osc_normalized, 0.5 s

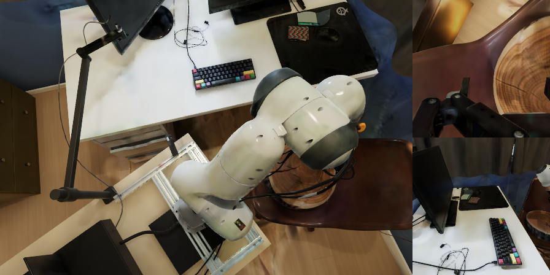R -201 -446 35, -63 26 -73, 78 23 -59, 87. Camera 2 -11 1046, 21 -12 -97, -59 -81 -3

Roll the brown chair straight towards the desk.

[-0.288, -0.139, 0.180, 0.038, -0.217, -0.050, -1.00]
